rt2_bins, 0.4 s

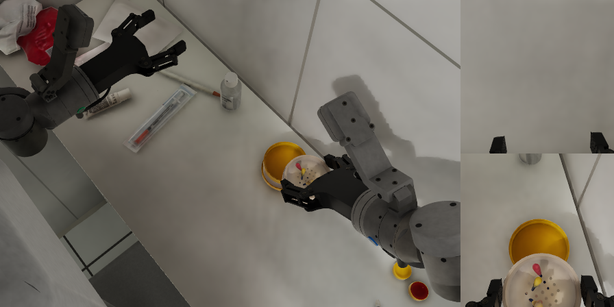R 392 -66 95, 11 69 -71, 99 -16 0, 67. L 368 241 132, 100 2 0, 2 -100 0, 72. Camera 144 -191 699, 27 33 -90, 77 -64 0

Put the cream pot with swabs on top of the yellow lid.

0 133 161 122 128 128 128 54 128 128 128 128 128 128 0
